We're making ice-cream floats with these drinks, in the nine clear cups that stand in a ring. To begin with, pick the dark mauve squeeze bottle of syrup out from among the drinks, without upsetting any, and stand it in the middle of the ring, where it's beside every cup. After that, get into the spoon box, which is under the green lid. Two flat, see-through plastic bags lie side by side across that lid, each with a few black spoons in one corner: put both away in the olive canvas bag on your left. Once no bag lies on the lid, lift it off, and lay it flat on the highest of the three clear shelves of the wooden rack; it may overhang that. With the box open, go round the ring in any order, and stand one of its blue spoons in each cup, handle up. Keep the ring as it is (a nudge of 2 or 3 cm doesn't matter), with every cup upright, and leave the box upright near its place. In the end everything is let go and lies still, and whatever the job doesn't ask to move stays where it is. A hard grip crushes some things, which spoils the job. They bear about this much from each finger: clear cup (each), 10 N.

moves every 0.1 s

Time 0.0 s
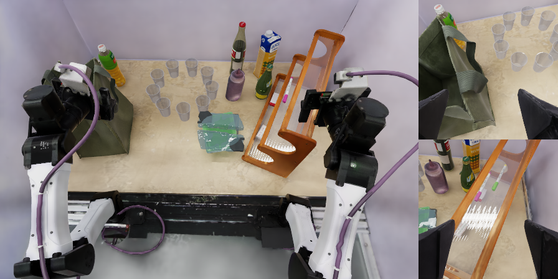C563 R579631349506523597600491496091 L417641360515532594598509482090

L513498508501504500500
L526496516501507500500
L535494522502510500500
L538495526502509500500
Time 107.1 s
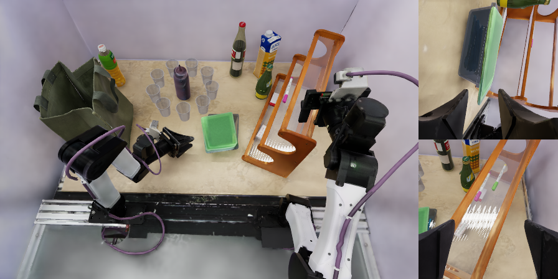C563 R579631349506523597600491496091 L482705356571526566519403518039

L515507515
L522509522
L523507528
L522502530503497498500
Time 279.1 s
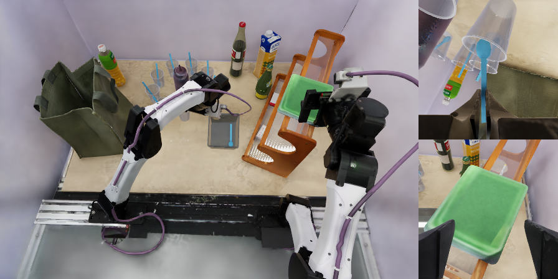C563 R579631349506523597600491496091 L471693389460583540482535408005

L495511502496501506500
L495509502496501505500
L495509501496501505500
L495509501496501505500
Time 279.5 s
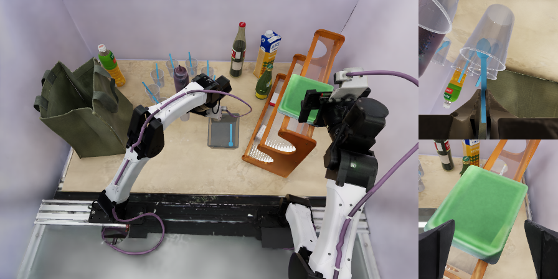C563 R579631349506523597600491496091 L472696390459583539482534408005

L495511501496501505500
L495511501496501505500
L495510500496500505500
L495510500496500505500
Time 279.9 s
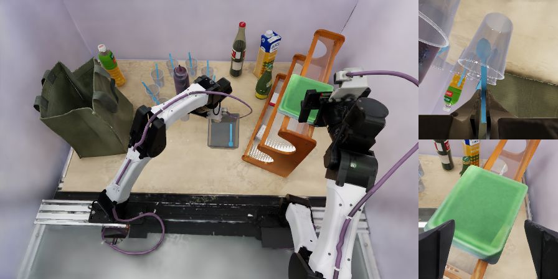C563 R579631349506523597600491496091 L473699391458583538481533407005

L494507500496500505514
L493504498496501505510
L492501497496501504508
L492500497496501504500
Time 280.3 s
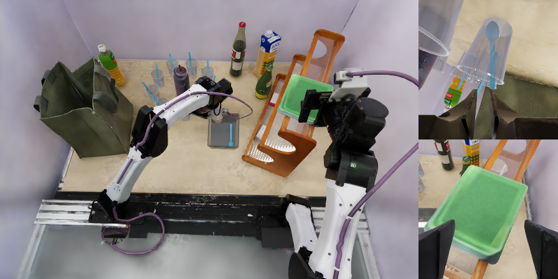C563 R579631349506523597600491496091 L473701391458583538481532407015

L492500497497500504500
L492500497497500504500
L492500497497500504500
L492500497497500504500
L493500498497500503500
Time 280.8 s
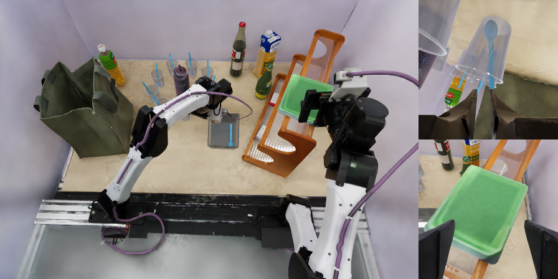C563 R579631349506523597600491496091 L473701391457583537480531407015

L495500499498500503500
L497500500
hold
hold
